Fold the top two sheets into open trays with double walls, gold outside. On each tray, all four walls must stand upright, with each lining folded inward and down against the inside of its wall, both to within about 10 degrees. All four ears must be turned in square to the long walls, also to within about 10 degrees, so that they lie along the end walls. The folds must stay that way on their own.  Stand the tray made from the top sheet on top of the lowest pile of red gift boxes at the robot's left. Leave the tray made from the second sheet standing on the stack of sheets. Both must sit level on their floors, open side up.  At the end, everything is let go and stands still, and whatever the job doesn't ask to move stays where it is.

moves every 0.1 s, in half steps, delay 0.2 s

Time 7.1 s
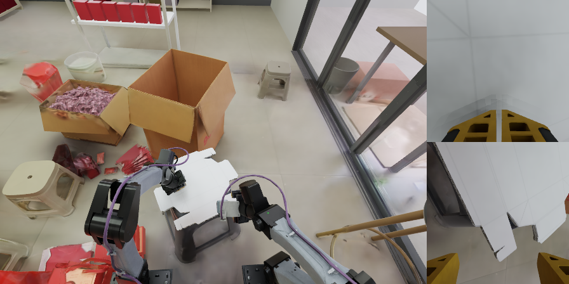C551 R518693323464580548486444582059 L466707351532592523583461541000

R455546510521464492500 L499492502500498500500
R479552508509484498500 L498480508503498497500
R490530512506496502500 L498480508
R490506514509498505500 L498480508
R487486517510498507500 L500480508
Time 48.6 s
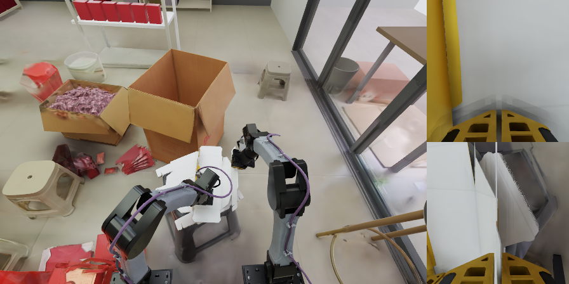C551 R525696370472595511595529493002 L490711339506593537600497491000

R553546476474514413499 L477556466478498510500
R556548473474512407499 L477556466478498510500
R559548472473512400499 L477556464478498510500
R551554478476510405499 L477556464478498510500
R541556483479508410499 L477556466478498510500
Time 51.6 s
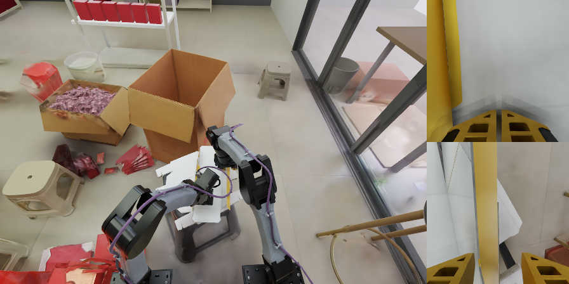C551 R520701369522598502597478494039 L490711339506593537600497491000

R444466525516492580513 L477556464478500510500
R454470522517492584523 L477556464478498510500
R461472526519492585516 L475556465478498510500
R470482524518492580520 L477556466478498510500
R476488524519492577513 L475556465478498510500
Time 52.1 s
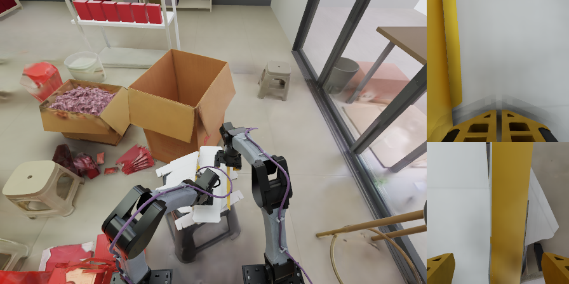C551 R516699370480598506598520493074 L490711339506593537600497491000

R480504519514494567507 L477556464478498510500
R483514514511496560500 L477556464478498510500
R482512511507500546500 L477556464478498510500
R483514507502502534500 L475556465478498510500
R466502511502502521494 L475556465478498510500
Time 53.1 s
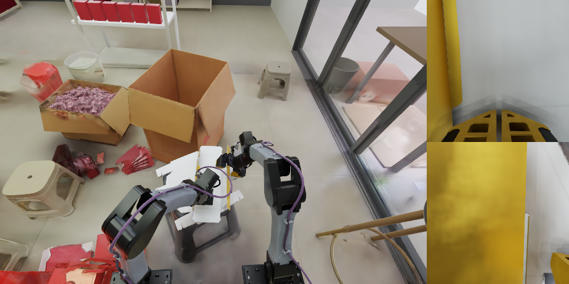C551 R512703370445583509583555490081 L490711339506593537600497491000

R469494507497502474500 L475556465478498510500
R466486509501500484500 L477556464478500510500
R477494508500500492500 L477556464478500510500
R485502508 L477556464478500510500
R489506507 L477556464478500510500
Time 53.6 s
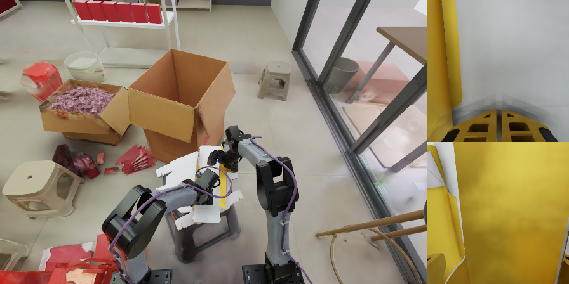C551 R506699371457590511589544493081 L490711339506593537600497491000

R489506507 L477556466478500510500
R489506507 L475556463478500510500
R489506507 L477556464478500510500
R490506505 L477556464478500510500
R493508502 L477556464478500510500
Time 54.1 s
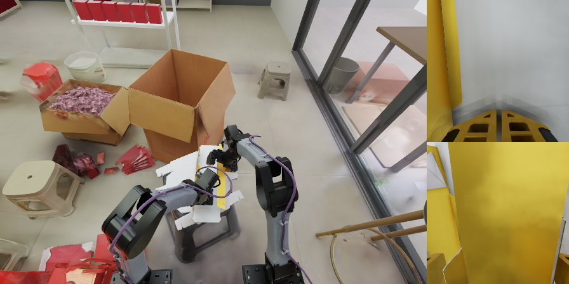C551 R506698372458590511590543492081 L490711340506593537600497491000

R494506500 L477556466478500510500
R496504499 L477556464478500510500
R496504499 L477556464478500510500
R498504499 L477556464478500510500
L475556463478500510500
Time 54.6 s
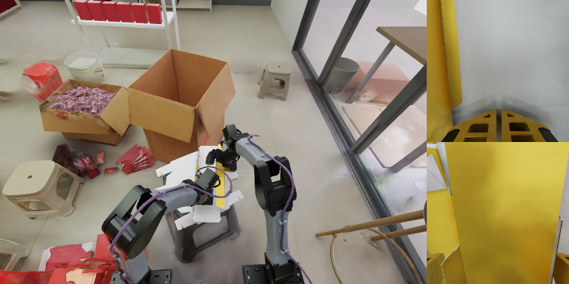C551 R505699372458590511590543491081 L490711340506593537600497491000

L475556463478500510500
L477556464478500510500
L477556464478500510500
L477556464478500510500
R523476480488500471500 L475556465478500510500
R548452458478502441500 L475556463478500510500
R555428464482500436478 L477556464478500510500
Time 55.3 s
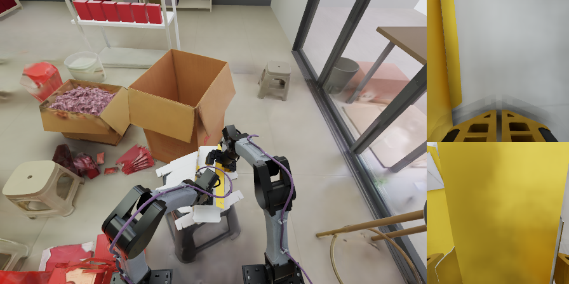C551 R505699372459591510591541491081 L490711340506593537600497491000

R561424464487496440478 L477556464478500510500
R574450470487498444478 L477556464478500510500
R584476477487502444489 L477556464478500510500
R564500482489502453494 L477556464478500510500
R537508488492500462500 L475556463478500510500
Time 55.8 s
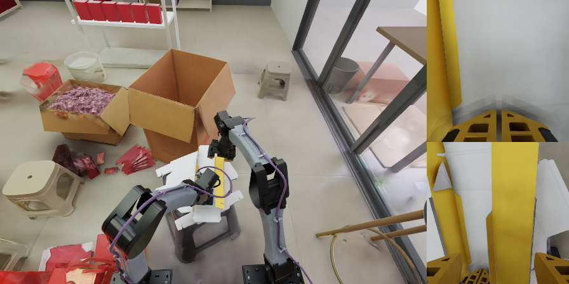C551 R509683373485598510598516492049 L490711340506593537600497491000

R524508488493500473500 L475556463478500510500
R520504487496500480500 L475556463478500510500
R527502487494502484500 L477556464478500510500
R529502488496502484500 L477556464478500510500
R526500489496502486500 L477556464478500510500
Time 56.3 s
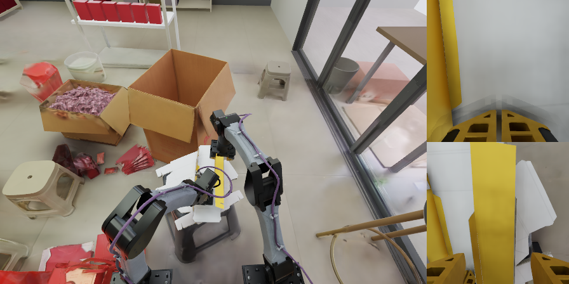C551 R510684373495600508600506493049 L490711340506593537600497491000

R526502489496502486500 L475556463478500510500
R522502490497502489500 L477556464478500510500
R516500494498502493500 L477556464478500510500
R509500497 L477556464478500510500
R505500497 L475556463478500510500
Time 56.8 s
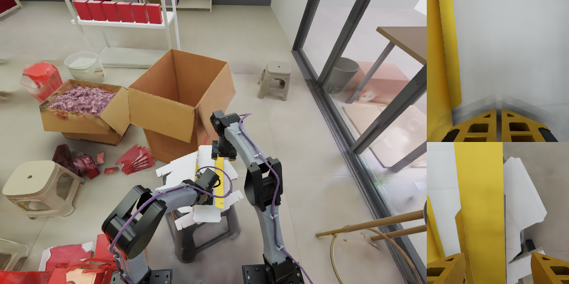C551 R513684372500600507600500493049 L490711340506593537600497491000

L475556463478500510500
L477556464478500510500
L477556464478500510500
R494504505509494505505 L477556464478500510500
R486510511517488507505 L475556463478500510500
R485528510517492507500 L475556463478500510500
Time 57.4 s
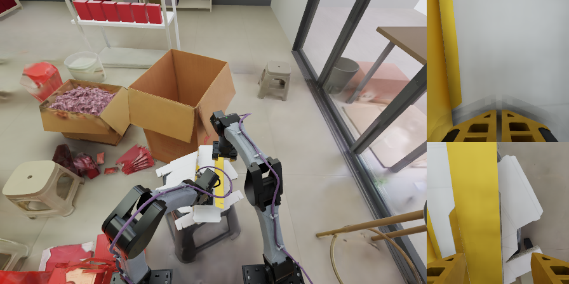C551 R513684371502600506600499492050 L490711340506593537600497491000

R482524520520494510500 L475556463478500510500
R475528522516496511500 L477556464478500510500
R471538519507496511500 L477556464478500510500
R469552512497496510500 L477556464478500510500
R471550508495496509500 L475556463478500510500
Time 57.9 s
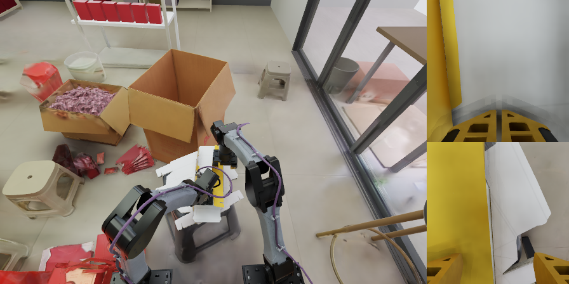C551 R514695369503600503600497493053 L490711340506593537600497491000

R481560513489496509487 L475556463478500510500
R492560519485496510487 L475556463478500510500
R492546521488496511493 L477556464478500510500
R495534515485496508489 L477556464478500510500
R498524512483498507489 L477556464478500510500
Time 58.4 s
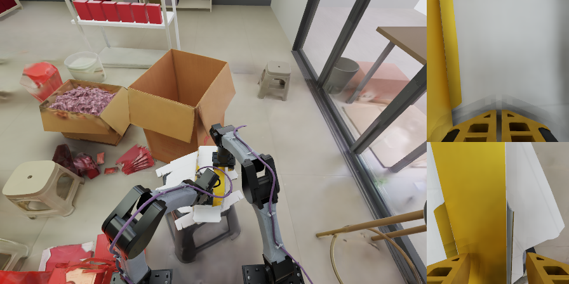C551 R513704371503600497600497494041 L490711340506593537600497491000

R498516508485498508494 L477556464478500510500
R501514502488498507486 L475556463478500510500
R502506501489498507486 L475556463478500510500
R500502506492498506493 L477556464478500510500
R500504506494498507500 L477556464478500510500
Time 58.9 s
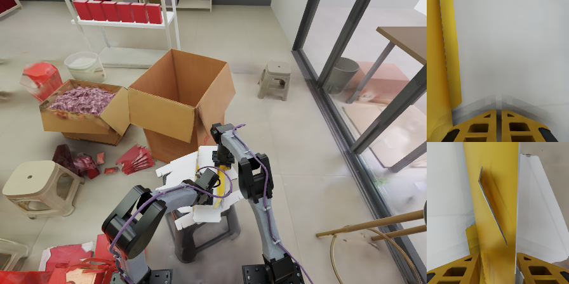C551 R513707374501600493600498494017 L490711340506593537600497491000

R501502504496498507484 L475556463478500510500
R499500502498496508483 L475556463478500510500
R494502500499496504495 L477556464478500510500
R491502502501496498500 L475556463478500510500
R493502502 L475556463478500510500
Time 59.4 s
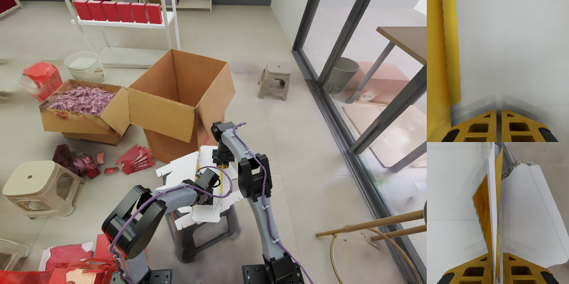C551 R513707376500600492600500493003 L490711340507593537600497491000

R495502503 L475556463478500510500
R497502503 L478556462478500510500
R499502504 L477556464478500510500
R499502504 L475556463478500510500
R497502503 L475556463478498510500
R497502503 L475556463478500510500
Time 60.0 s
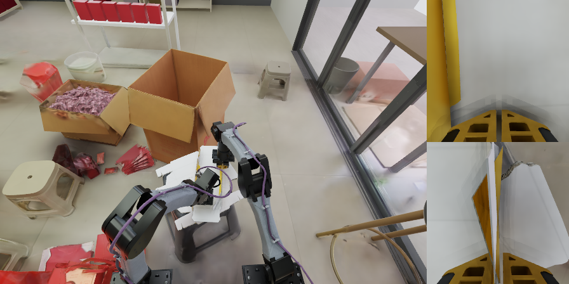C551 R513707376500600492600500493003 L490711340507593537600497491000

L475556463478500510500
L475556463478500510500
L475556463478500510500
L478556462478500510500
L475556463478500510500
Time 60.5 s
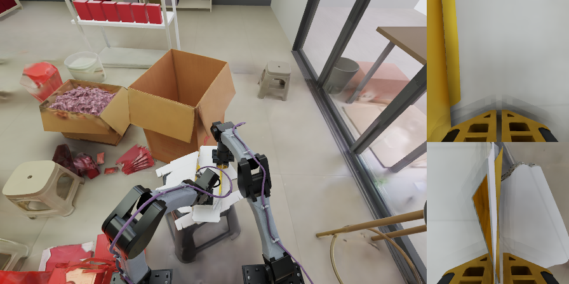C551 R512707376500600492600499494003 L490711340507593537600497491000

L475556463478500510500
R499504502 L476536468470502518500
R498504499 L477516472460504523500
R502504494498498499498 L480454475463502520500
R503504489496498499498 L482392478474502511500
R499478498500504500498 L490354491491504502500
R496452507504512501498 L499330504502508494500
R487436500512536508498 L459368492505506491500
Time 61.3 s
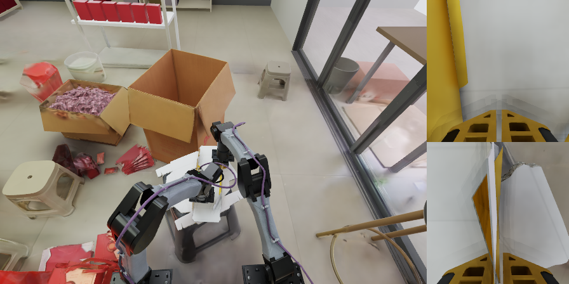C551 R512707376501600492600499494003 L489702337499597523599503490000

R480430482514560515498 L411420476500502492500
R481448453506572514498 L374468446494478500500
R471440458514576517498 L372488431491458503500
R463442462516576517498 L391492424491454503500
R463452456513576519498 L396490421493454502500
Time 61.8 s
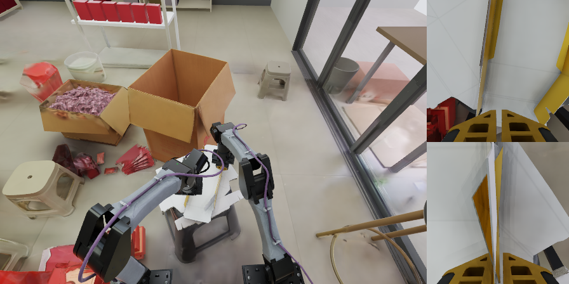C551 R512703371501600494595497469003 L474685332501597525600500499000

R460460453509576517498 L395486425495454503500
R459464448507578519498 L392486422495454503500
R455462449509578519498 L400488435498454501500
R452462444507578519498 L406492445501454498500
R448462445507578519498 L459524498504470499500
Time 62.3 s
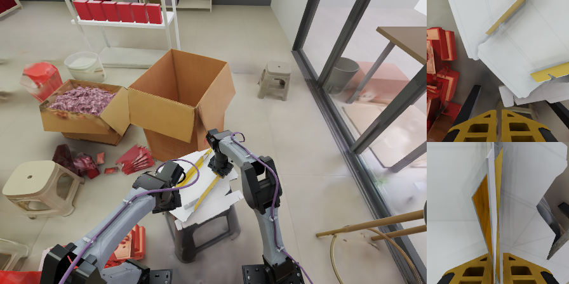C551 R508702359500600496575497434003 L455683317495598521597499526000

R444464444507580519498 L507556546506486502500
R442466441505572518498 L524576545501498502500
R440468442505564518498 L519576535503500503500
R458496460502540515498 L503542518506498502500
R474524476497518511498 L500514515506498502500
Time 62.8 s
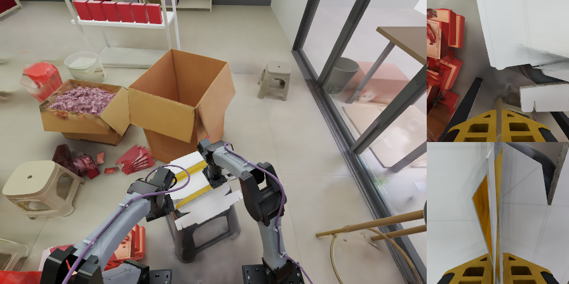C551 R500702347499600498545499411003 L451694315492599515593502536000

R494526486495510509498 L498494522508496500500
R500520487496508507498 L493488523510494501500
R502516486494508507498 L493488523510494501500
R500512487494508507498 L496490522508494500500
R498508487494506507498 L496490522508496500500
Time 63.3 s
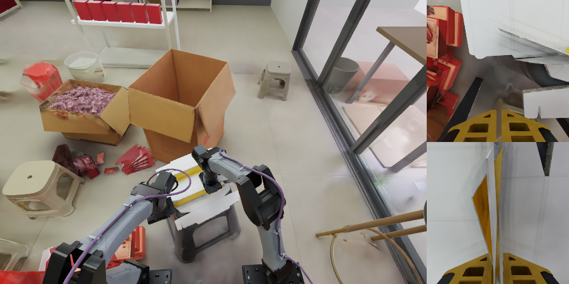C551 R497705344498600499541500409003 L451696315492599515593502536000

R500508487494506507498 L496490522508496500500
R500508487494508507498 L496490522510496501500
R500508487494508507498 L496490522508496500500
R499506489494506507498 L496490522508496500500
R500502492497504503498 L497490518508496500500
R501498496 L500490515506498502500
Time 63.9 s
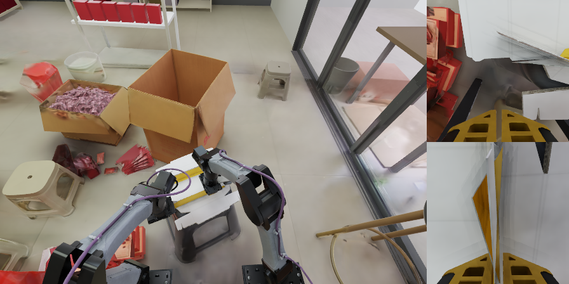C551 R497706343496600497539499408003 L451695316492598517593501537000

R501496496 L501492511
R501496498 L502494507
R501496498
R502496499
R502496499
